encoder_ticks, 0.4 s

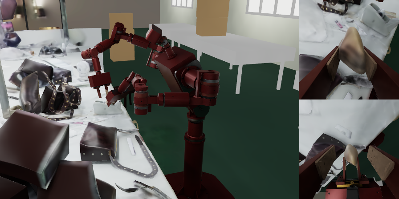R joints 49 77 -30 -64 136 75 100, 577 -203 238, -13 26 -96, -89 -46 0, 53. L joints -30 104 7 -86 -59 56 -54, 543 -140 198, 36 -55 -76, -85 -53 -2, 32. Base. Head -22 60. Camera 827 1572 853, -29 -89 -34, -95 30 0
2609,2921,1711,1323,3600,2899,3191,53,1704,3230,2126,1064,1376,2680,1437,32,0,0,2048,1799,2731

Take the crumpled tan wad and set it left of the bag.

2620,2902,1711,1354,3605,2935,3162,55,1704,3230,2126,1064,1376,2680,1437,13,0,0,2047,1798,2731
